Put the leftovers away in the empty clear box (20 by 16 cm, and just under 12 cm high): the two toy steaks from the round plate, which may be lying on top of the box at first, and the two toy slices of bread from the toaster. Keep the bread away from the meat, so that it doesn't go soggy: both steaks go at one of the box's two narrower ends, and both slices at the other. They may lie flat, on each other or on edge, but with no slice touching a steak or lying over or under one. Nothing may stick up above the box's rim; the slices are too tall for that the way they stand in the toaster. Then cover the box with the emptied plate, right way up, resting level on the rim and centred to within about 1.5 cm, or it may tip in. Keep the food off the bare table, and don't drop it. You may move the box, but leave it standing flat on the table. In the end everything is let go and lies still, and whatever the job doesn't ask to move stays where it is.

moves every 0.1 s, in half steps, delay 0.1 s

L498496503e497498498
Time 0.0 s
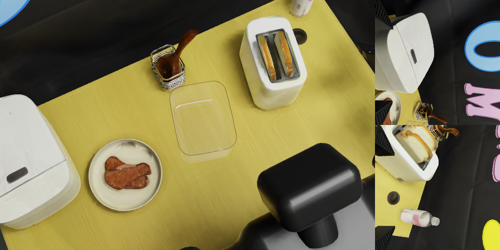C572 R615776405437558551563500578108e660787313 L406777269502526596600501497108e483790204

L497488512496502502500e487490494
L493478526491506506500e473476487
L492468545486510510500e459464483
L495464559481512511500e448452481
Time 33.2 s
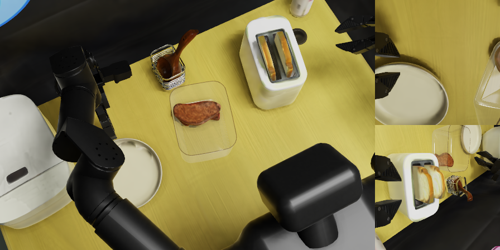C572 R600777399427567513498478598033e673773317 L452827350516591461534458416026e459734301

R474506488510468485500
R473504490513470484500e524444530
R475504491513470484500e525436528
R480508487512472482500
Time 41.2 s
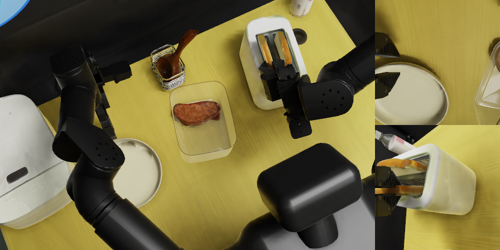C572 R559792389499575567406522475008e627689361 L452827350516591461534458416026e459734301

R492466502
R492466502
R490466501
R490464501
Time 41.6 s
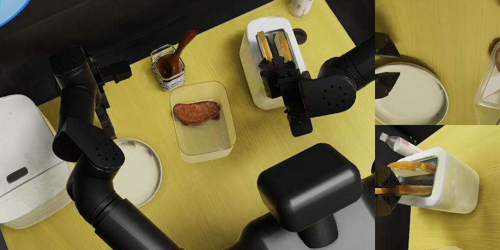C572 R558787388499575567406522475008e629687359 L452827350516591461534458416026e459734301

R490464501
R492466502
R492466502
R491466499501502503500
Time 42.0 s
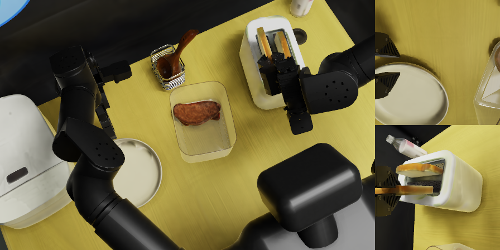C572 R557781388499575567406522475008e631684356 L452827350516591461534458416026e459734301

R491466499
R489470498491512511500
R489474498483522520500
R487476501480526523500
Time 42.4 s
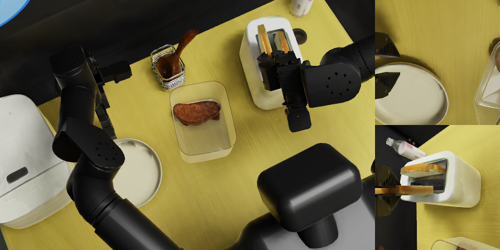C572 R556775386500578563403516480008e634684355 L452827350516591461534458416026e459734301

R488480500480526523500
R488484497480526523500
R488486497481526521500
R489484498481526521500
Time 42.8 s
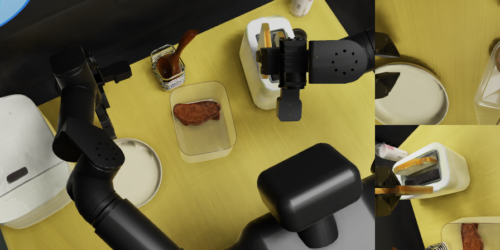C572 R554772386498586550400499498008e639688356 L452827350516591461534458416026e459734301

R489484498479524522500e525526506
R489484498479524522500
R489484498480526523500
R489484498480526523500
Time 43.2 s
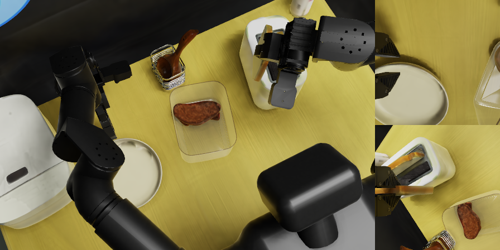C572 R552770384493593537403485518008e644692357 L452827350516591461534458416026e459734301

R489486498479526522500
R491484499480526520500
R491484499481526521500
R489484498480526523500
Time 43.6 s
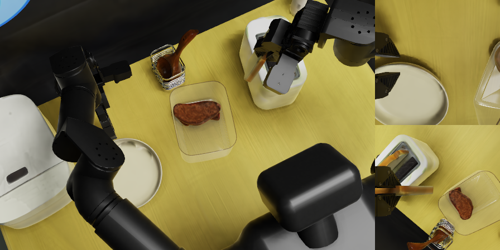C572 R551768383486596526410477536008e647695357 L452827350516591461534458416026e459734301

R492484497479526522500
R491484499480524520500
R491486499483524520500
R494490501491514511500
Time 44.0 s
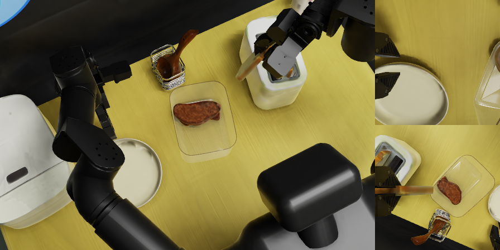C572 R549765382475596515422471556008e651699357 L452827350516591461534458416026e459734301

R499494502
hold
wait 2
R496502495e498498499
R486508481498496503500e494494501
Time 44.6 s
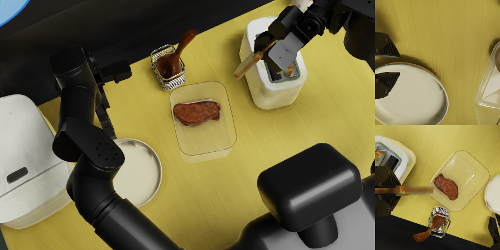C572 R549764382471595513427470562008e652700357 L452827350516591461534458416026e459734301

R470516462495490504500e487486501
R461526442492486505500e480478501
R456532424490484505500e476474501
R454536409486484507500e472468499
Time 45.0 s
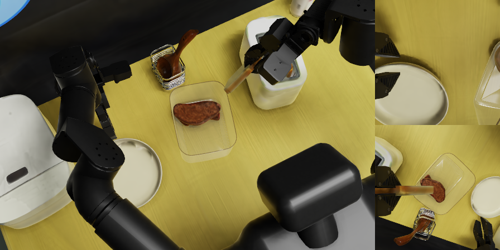C572 R543767375467594507425470559008e649698357 L452827350516591461534458416026e459734301

R454538399484486511500e467464496
R458536395481492511500e464460493
R463534395476498511500e460458491
R466530402476506511500e458456487
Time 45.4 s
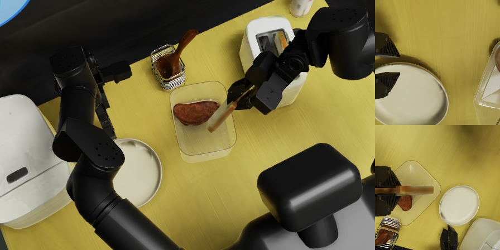C572 R531774351458590489423471557008e642690356 L452827350516591461534458416026e459734301

R470526417477514509500e458456485
R475522436479522510500e458456480
R478522460482530510500e460458477
R485522483485536505500e460460477
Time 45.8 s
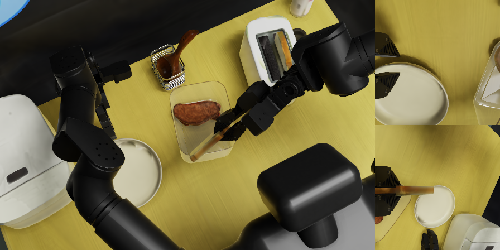C572 R523778334447582481434475571008e633681353 L452827350516591461534458416026e459734301

R488520507488542504500e461462475
R493518526495544504500e467466474
R503518540499542502500e470472476
R508514543500538500500e476476478
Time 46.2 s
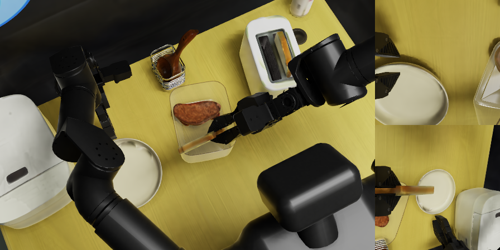C572 R520782337439579492461478589008e626674348 L452827350516591461534458416026e459734301

R512514544503532499500e481480481
R513510535503524499500e485486486
R512506522501514498500e492492490
R505502510501506498500e496496495
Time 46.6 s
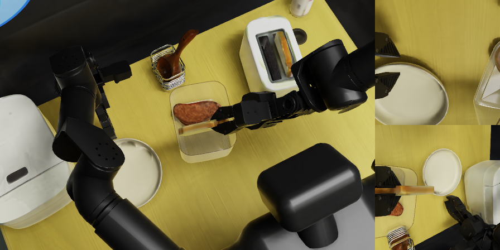C572 R522784344438579506480478595008e622670345 L452827350516591461534458416026e459734301

R502502504
hold
hold
hold
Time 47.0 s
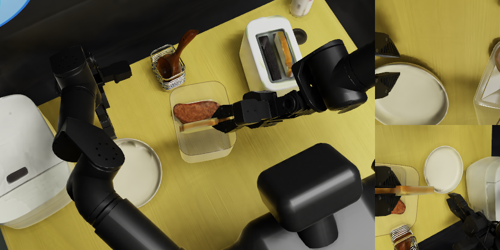C572 R522784345439579507482477596008e622670345 L452827350516591461534458416026e459734301

R500512500501500498500
R500524500502502497500
R500530500
R498530499
R499530502
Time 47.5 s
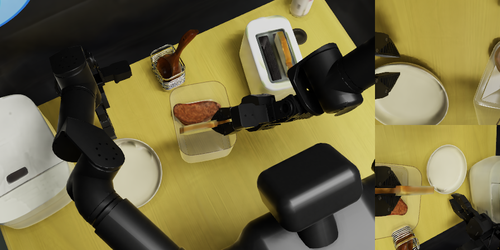C572 R522788345440580508482476596008e618672347 L452827350516591461534458416026e459734301

R502532501
R503532502
R503532502
R501532503
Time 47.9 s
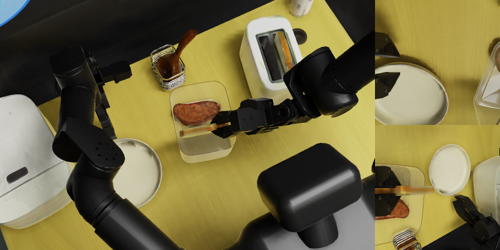C572 R522794345440580508482477596008e614675351 L452827350516591461534458416026e459734301

R501532503
R502532501
R502532501
R502532501
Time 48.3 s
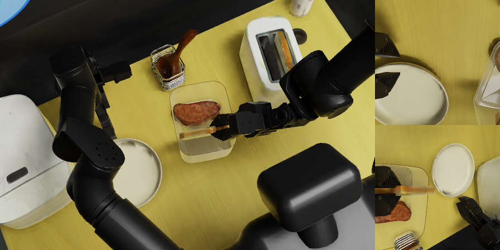C572 R522800345440580508482477596008e610679355 L452827350516591461534458416026e459734301

R503532502
R503532502
R501532503
R501532503
